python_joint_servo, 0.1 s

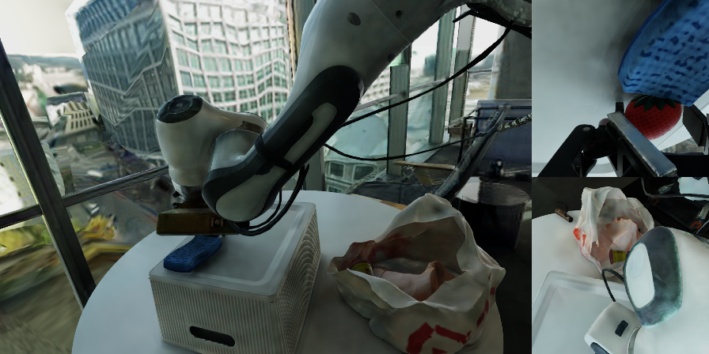R joints 18 42 6 -87 -44 144 88, 750 262 169, 46 -19 -87, 54 84 11, 56. Camera 175 449 498, 80 -50 -34, -56 -82 -11
arm.servo_j([0.309, 0.727, 0.111, -1.522, -0.767, 2.509, 1.536])
arm.gripper.move(0.056)

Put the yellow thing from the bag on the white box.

arm.servo_j([0.306, 0.716, 0.113, -1.536, -0.765, 2.509, 1.535])
